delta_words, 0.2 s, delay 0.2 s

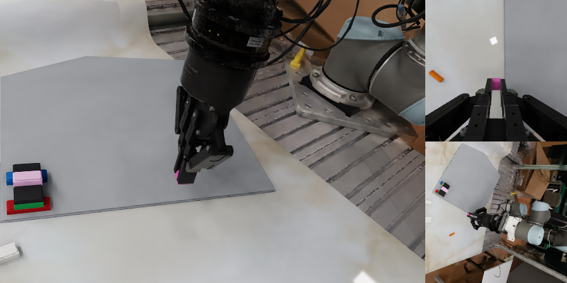R 55 345 373, -4 100 -9, -32 7 94, 14. Camera 427, 16 61 78, 97 -25 0

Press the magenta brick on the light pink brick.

R left 28 up 1 near 2 tipaway 0 close 14
